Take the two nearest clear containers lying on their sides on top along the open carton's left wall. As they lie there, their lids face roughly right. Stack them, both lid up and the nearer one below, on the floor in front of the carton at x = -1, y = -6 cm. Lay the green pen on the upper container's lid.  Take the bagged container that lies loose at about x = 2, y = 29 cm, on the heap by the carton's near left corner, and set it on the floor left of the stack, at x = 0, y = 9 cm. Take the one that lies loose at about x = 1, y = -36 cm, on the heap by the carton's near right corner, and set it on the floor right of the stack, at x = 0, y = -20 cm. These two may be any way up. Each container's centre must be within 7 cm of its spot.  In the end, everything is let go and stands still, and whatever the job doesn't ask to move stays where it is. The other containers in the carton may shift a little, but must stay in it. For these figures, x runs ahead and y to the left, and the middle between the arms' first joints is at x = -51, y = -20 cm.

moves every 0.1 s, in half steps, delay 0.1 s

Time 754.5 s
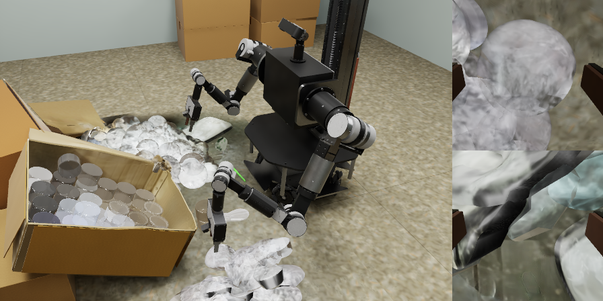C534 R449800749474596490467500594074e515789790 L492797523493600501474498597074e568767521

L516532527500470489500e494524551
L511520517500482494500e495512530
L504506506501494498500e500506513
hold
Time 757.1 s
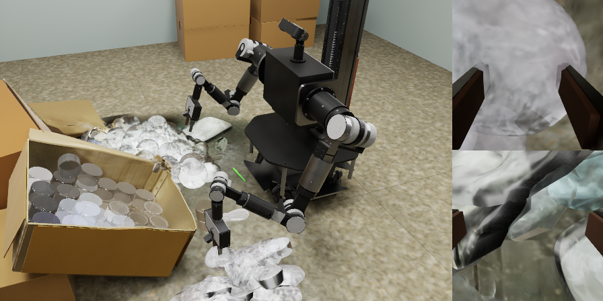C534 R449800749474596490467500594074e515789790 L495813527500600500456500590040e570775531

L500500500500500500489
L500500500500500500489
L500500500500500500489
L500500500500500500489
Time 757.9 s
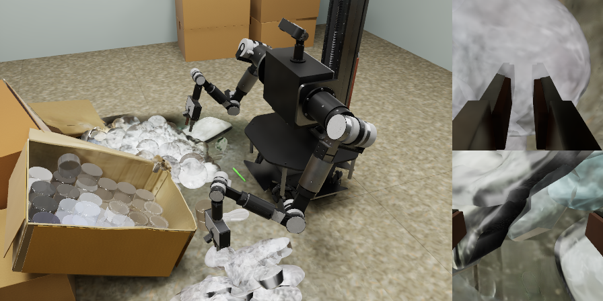C534 R449800749474596490467500594074e515789790 L495813527500600500456500590009e570775531

L500500500500500500495
L500500500500500500495
L500500500500500500495
L500500500500500500495
L500500500500500500495
L506454502500500500505
L509408503
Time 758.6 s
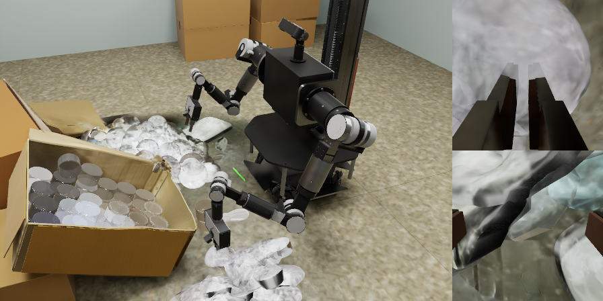C534 R449800749474596490467500594074e515789790 L495811527500600500456500590006e569774531

L512398515501506503500
L516402525503512503500
L511428540507522505500
L504454555508532507500
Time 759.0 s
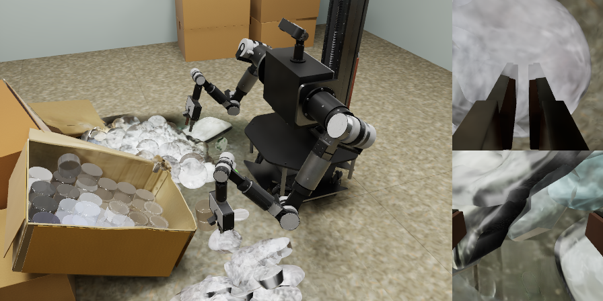C534 R449800749474596490467500594074e515789790 L499790532499600502463498593006e563770532

L503462556508534507500
L503464556509534505500
L503464556509534505500
L505462557509534505500
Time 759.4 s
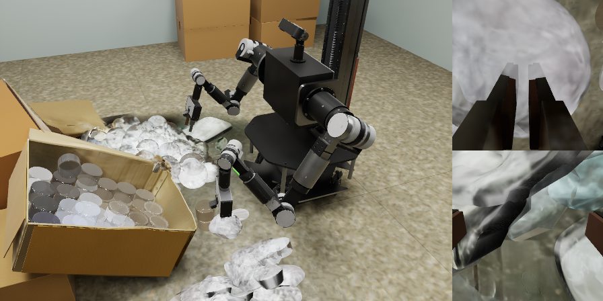C534 R449800749474596490467500594074e515789790 L500782544496599509489490599006e559768534

L502478530505518504500
L498496506
hold
hold
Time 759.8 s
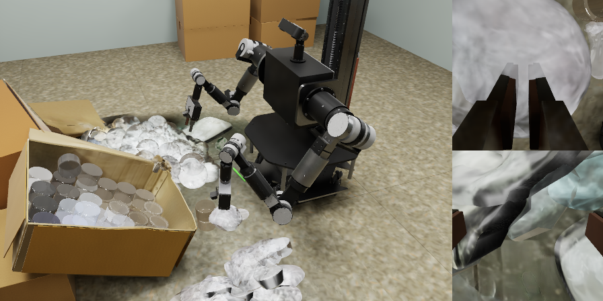C534 R449800749474596490467500594074e515789790 L500778550495599513500487599006e557768536

hold
L494510506e503502499
L478538520496500499500e507504492
L464576536493498495500e514506486
L460610545491498495500e517508483
L468636546489500494500e521510482
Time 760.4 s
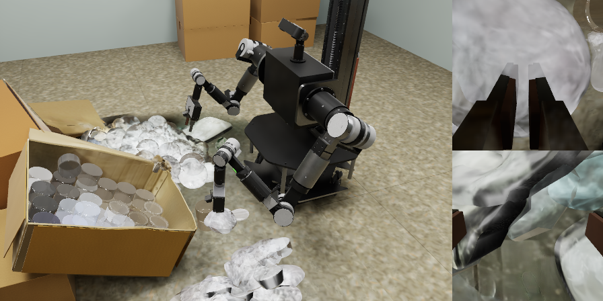C534 R449800749474596490467500594074e515789790 L494790556496599510499490600006e559768534

L484648543488500493500e521510482
L498642533489500496500e521510484
L509618522491502497500e517508489
L511574510493502495500e509504493
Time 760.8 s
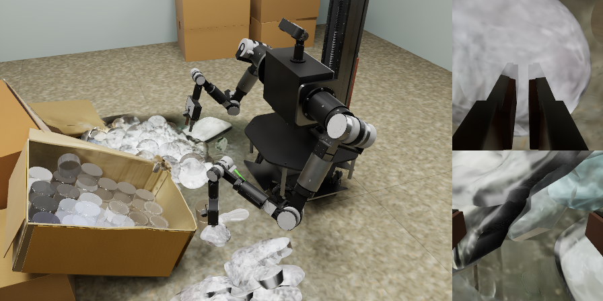C534 R449800749474596490467500594074e515789790 L490820565499600502500498600006e563770531

L506526502e503502497
hold
hold
hold
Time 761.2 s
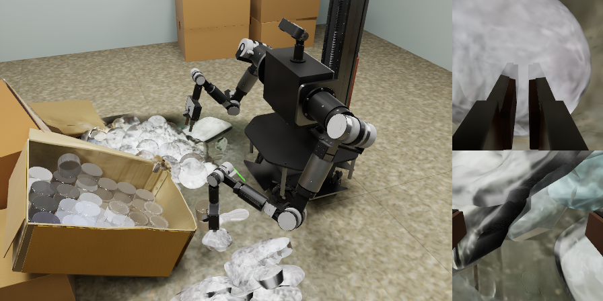C534 R449800749474596490467500594074e515789790 L491827566500600500500500600006e564771530

hold
L500506500
L500512500
L500514500
L500516500
L500510500500500500530
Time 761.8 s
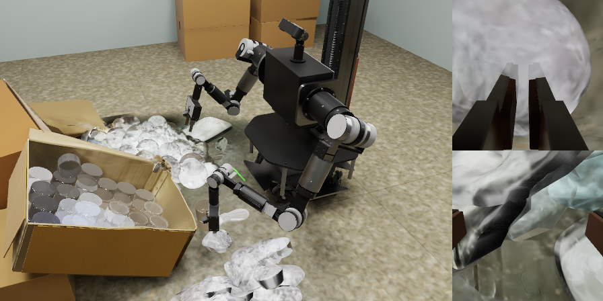C534 R449800749474596490467500594074e515789790 L491829566500600500500500600006e564771530

L502502501500500500530
L500500500500500500511
hold
hold
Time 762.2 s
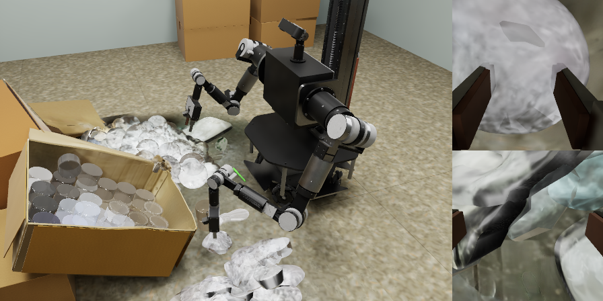C534 R449800749474596490467500594074e515789790 L491830566500600500500500600035e565771530

hold
L501458498
L503418499501502503500
L507414488502506507513
L515418476501510509513
L521418471500514513517
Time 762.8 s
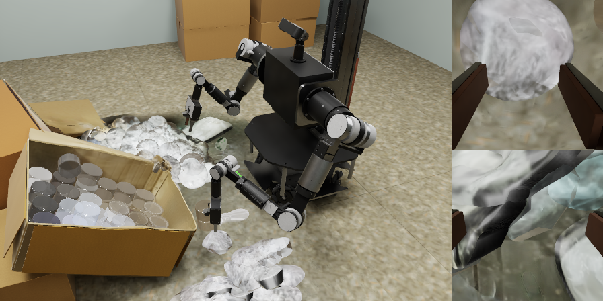C534 R449800749474596490467500594074e515789790 L493814564497600501503500600046e564768526

L524420468502516513513
L525420466502516511516
L525420466500516513513
L513456481499508508500e509494482
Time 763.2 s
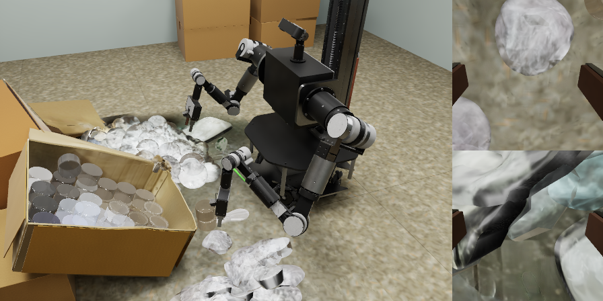C534 R449800749474596490467500594074e515789790 L498796557488599502515500599072e567765517

L502492494
hold
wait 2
R504502501e504500506
R512510507496498499500e513500522
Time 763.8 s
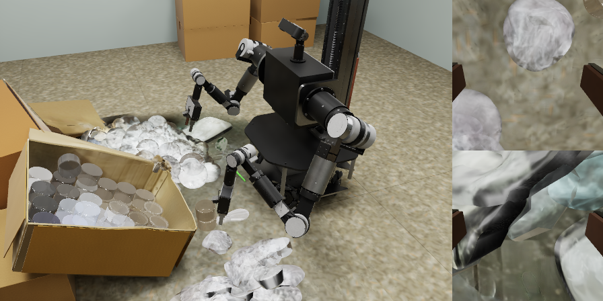C534 R449800749474596490467500594074e516789791 L499793555486599502517500599073e568764515

R526520511493496495500e527500544
R539526516492494493500e535496562
R550528520491494490500e542490577
R564528523488494487500e549484588
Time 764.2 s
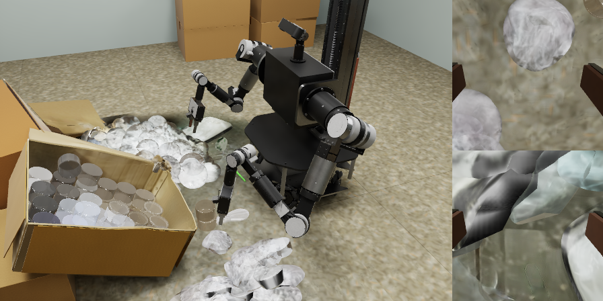C534 R456805751478596484464508593074e522789801 L499793555486599502517500599073e568764515

R575526523485494484500e557476595
R581518523483494481500e556468597
R585508523484496479500e553460594
R589502519485498477500e551456589
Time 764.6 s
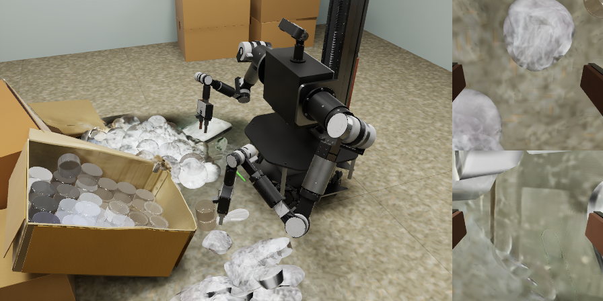C534 R472809755491595470461524589074e534783821 L499793555486599502517500599073e568764515

R584494516484498479500e545452580
R576488515486498480500e538452571
R564486512490500481500e526458556
R546486508493502485500e518468538
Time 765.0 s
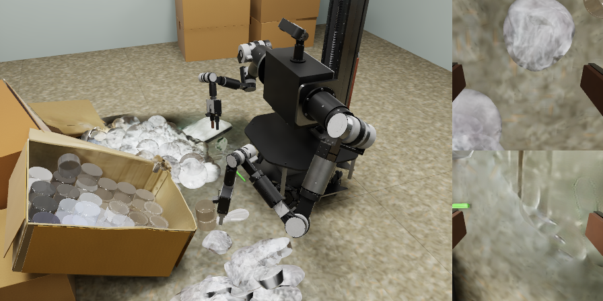C534 R490807758506591459465541584074e543773837 L499793555486599502517500599073e568764515

R526492505496500492500e509482522
R508498503e504492508
hold
hold
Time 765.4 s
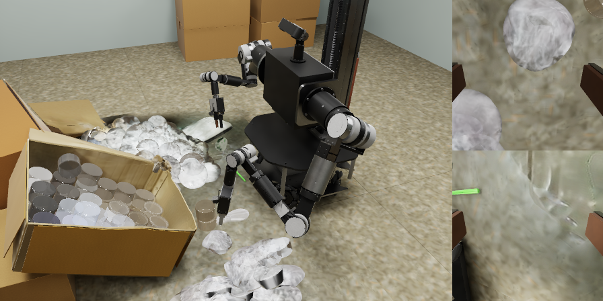C534 R494805758511589456468545583074e544771840 L499793555486599502517500599073e568764515

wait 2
R500494483496496501500e495514485
R497474439483480507500e481546442
R493446389469462516500e460578388
R494418353459448525500e437590341
R499394338454438532500e418580309
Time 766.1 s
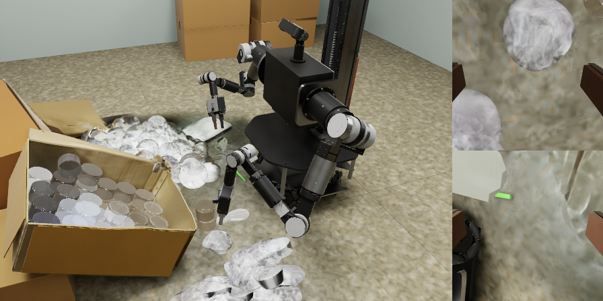C534 R494797741515582445447553566074e538781824 L499793555486599502517500599073e568764515

R507378345452434538500e411556295
R514380367456438539500e419526307
R517402402466450535500e435504345
R512438445479470522500e462496405
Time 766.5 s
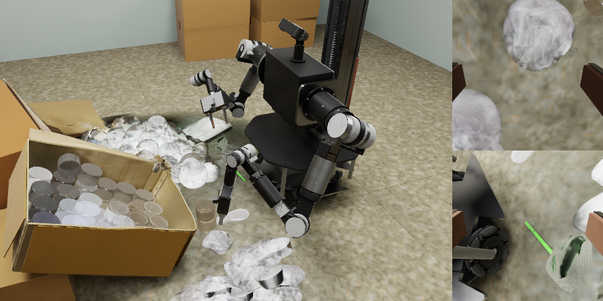C534 R497773711525567430412547513074e522791785 L499793555486599502517500599073e568764515

R503476480491490507500e487498465
R499496496
hold
hold
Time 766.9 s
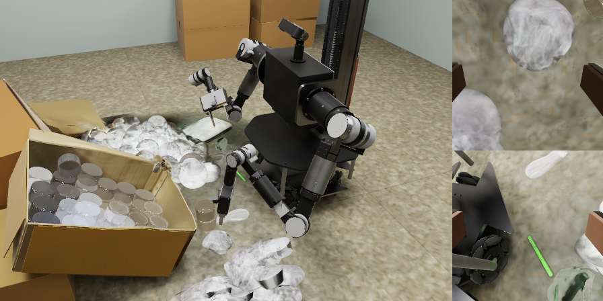C534 R498767707527564428409541502074e518791775 L499793555486599502517500599073e568764515

hold
R502504494501498503500e499500497
R502516482504490508500e496500492
R506532466506480513500e494500487
R513548452510472519500e492498482
R519562443513466524500e489498479
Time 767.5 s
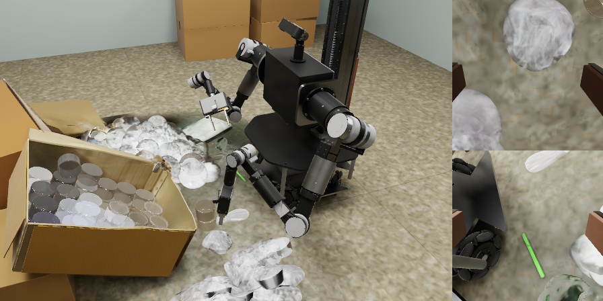C534 R499773701529569434406534494074e517791773 L499793555486599502517500599073e568764515

R521576442515458529500e487498476
R524590445520452533500e484496473
R525598449523446536500e482494472
R523602459522442538500e482494474
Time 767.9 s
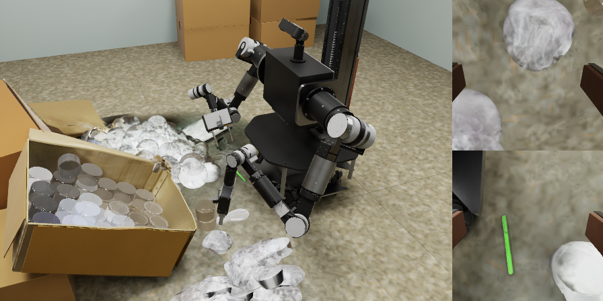C534 R503791689530584455408514464074e514790768 L499793555486599502517500599073e568764515

R518604473524442539500e482494479
R512602485524442539500e482494479
R503592492523444536500e483494481
R497578501524450532500e483494483
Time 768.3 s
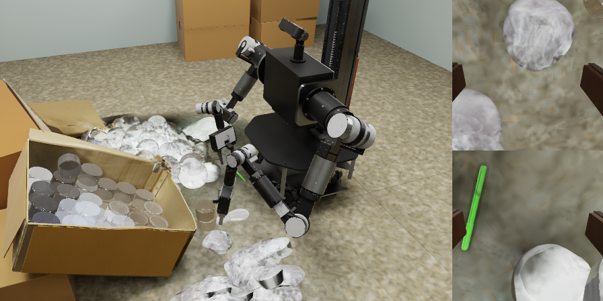C534 R506814683517597483431499428074e510789763 L499793555486599502517500599073e568764515

R492562505520458526500e486494486
R489544507514468520500e490496492
R494526504509482512500e493498495
R497508501503494503500e497498497
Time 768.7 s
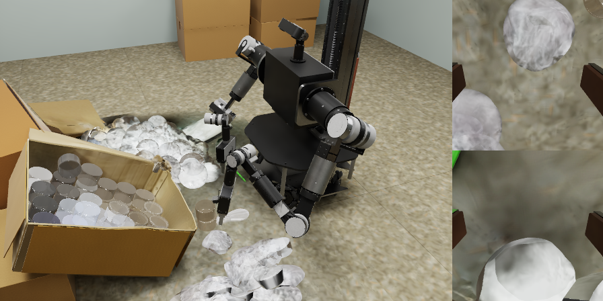C534 R505826684501600499455500411074e507788760 L499793555486599502517500599073e568764515

hold
hold
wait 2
R504512499
R507524498
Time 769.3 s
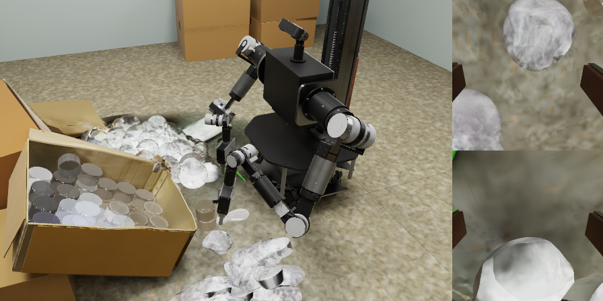C534 R505827684500600500456500410074e507788760 L499793555486599502517500599073e568764515

R506526500
R506526500
R504518501
R511516504
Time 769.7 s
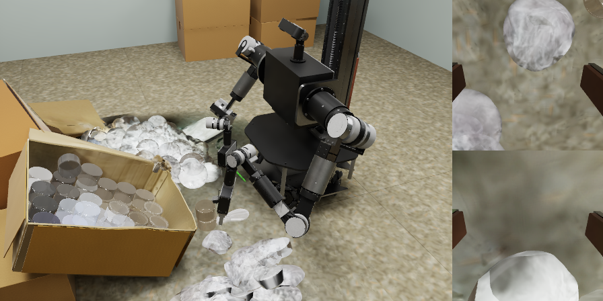C534 R506833684500600500456500410074e510789762 L499793555486599502517500599073e568764515

R517518506500502500500
R519520507
R519520507500502500500
R512512507
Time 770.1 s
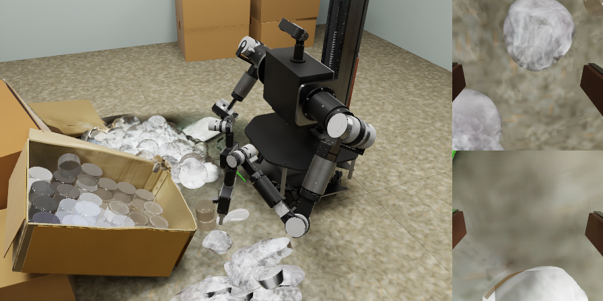C534 R509837685500600500455500411074e512790764 L499793555486599502517500599073e568764515

R510506512500504500500
R511506521
R513508524500504500500
R513508524500506500500
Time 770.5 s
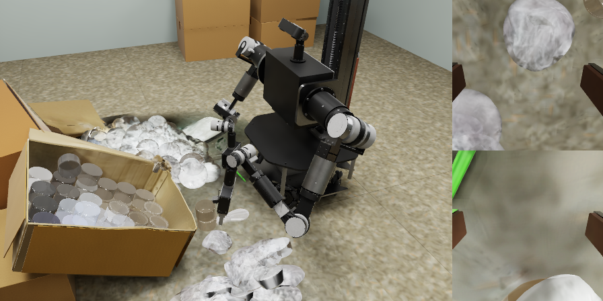C534 R512838688500600499453499412074e515791767 L499793555486599502517500599073e568764515

R509504516
R508504513
R510504519500504500500
R510504519
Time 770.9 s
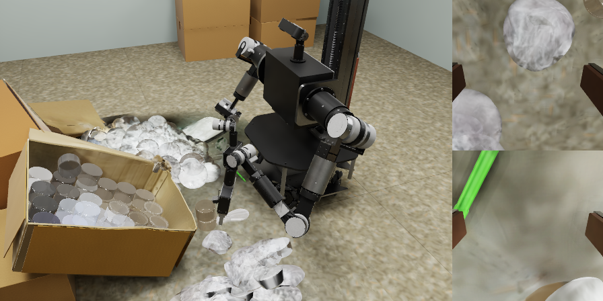C534 R514839692500600499451499413074e517792771 L499793555486599502517500599073e568764515

R509504516500502500500
R507504515500504500500
R505504515
R505502510
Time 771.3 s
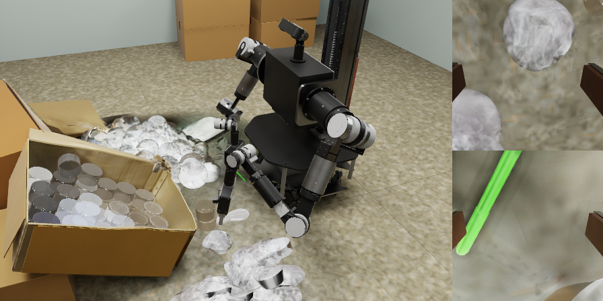C534 R515840696500600499449499414074e519793775 L499793555486599502517500599073e568764515

R505502508
R505502510500502500500
R505502510
R504502508
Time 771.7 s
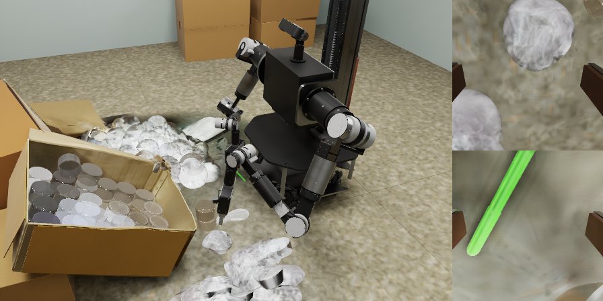C534 R516841698500600499448499414074e520793777 L499793555486599502517500599073e568764515

R504500508500502500500
R504500508
R504502508
R502502505
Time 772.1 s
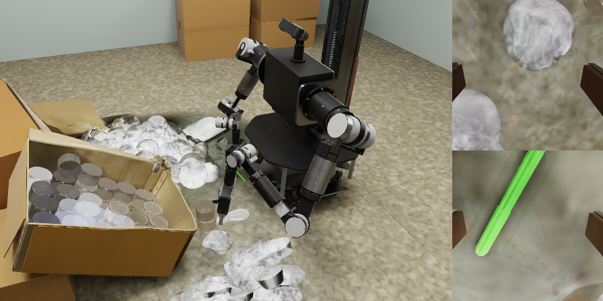C534 R517841699500600499448499415074e521793779 L499793555486599502517500599073e568764515

R502502505503502499500
R502500505
R503500503
R503500503
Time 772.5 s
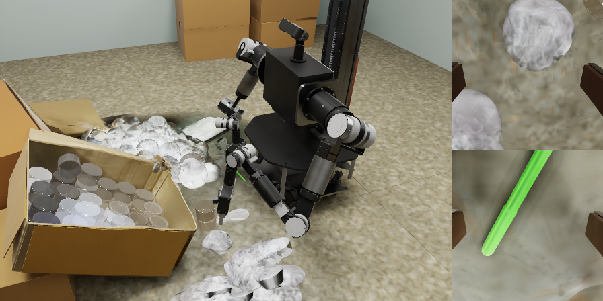C534 R518841700500600500447500415074e521793779 L499793555486599502517500599073e568764515

R502502505
R502502505
R502500505500502500500
R502500505
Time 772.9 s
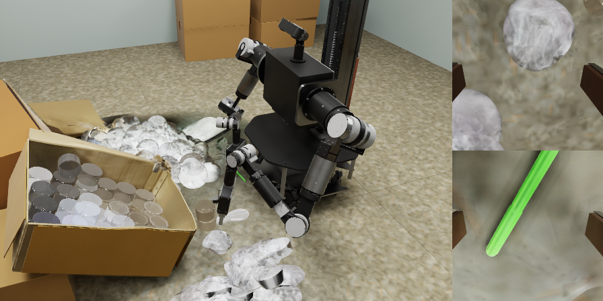C534 R518841701500600500447500415074e521793780 L499793555486599502517500599073e568764515

R502502505
R503502503
R501500503
hold
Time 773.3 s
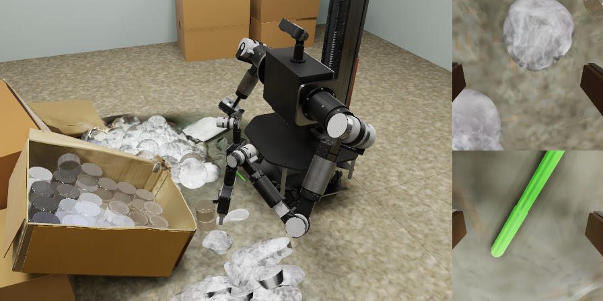C534 R518841702500600500446500416074e522793781 L499793555486599502517500599073e568764515

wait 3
R503508503500502500495
R504514506500502500495
R504516506500500500489
R503516503500500500489
R501514503500500500489
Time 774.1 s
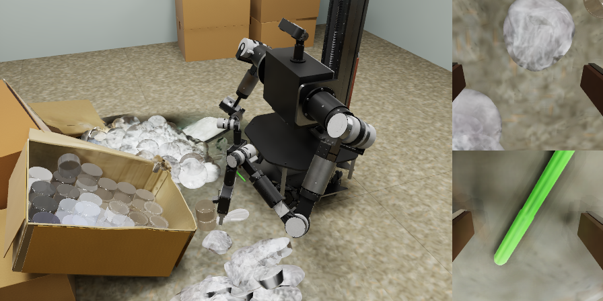C534 R519844703500600500445500416063e523794783 L499793555486599502517500599073e568764515

R499514502500500500489
R500508500500500500489
R500500500500498500489
R500500500500498500489
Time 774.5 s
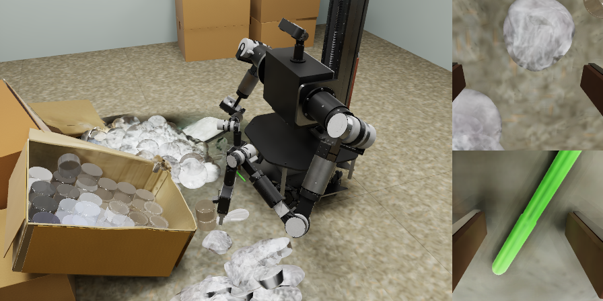C534 R519846703500600500445500416047e524794784 L499793555486599502517500599073e568764515

R500500500500500500489
R500500500500500500489
R500500500500500500489
R500500500500500500489
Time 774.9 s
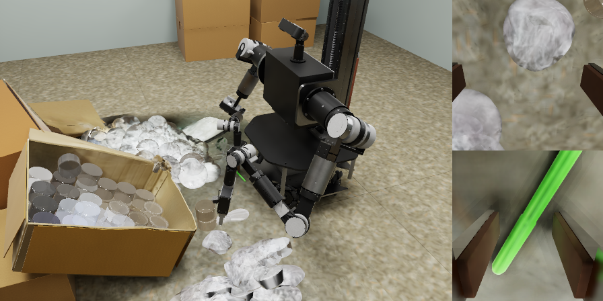C534 R519846703500600500446500416030e523794784 L499793555486599502517500599073e568764515

R500500500500500500489
R500500500500500500489
R500500500500500500490
R500500500500500500492
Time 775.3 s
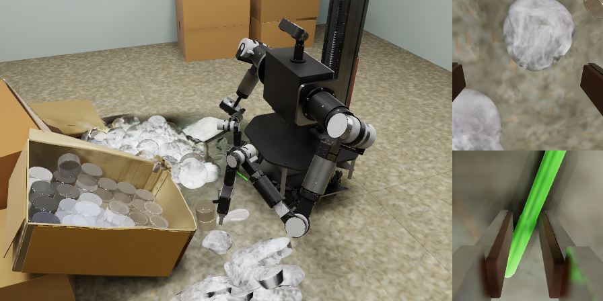C534 R519846703500600500446500416015e523794784 L499793555486599502517500599073e568764515

R500500500500500500493
R500500500500500500494
R500500500500500500495
R500500500500500500495
